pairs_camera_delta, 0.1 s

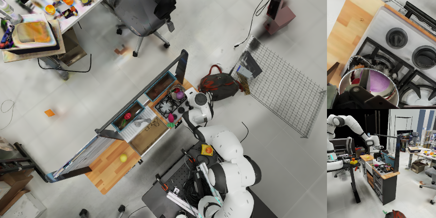R 204 -48 1345, 0 1 100, -21 98 -1, 90. Camera 1499, 0 -18 -98

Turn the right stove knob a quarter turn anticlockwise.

position x=-1 y=+1 z=-2 rotation rx=+0.4 ry=-0.2 rz=+0.1 grip=+1
